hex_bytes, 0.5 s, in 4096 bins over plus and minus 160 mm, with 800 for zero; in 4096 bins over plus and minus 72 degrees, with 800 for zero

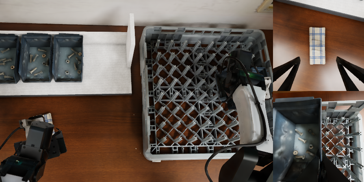R 437 815 269, 51 86 7, 4 5 -100, 3. L -211 873 119, -12 91 41, 96 0 29, 91. Camera 953, 10 94 33, 99 -10 0

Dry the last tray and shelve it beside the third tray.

8157F858685D7F6750FFF8517EDAE28028057E9000
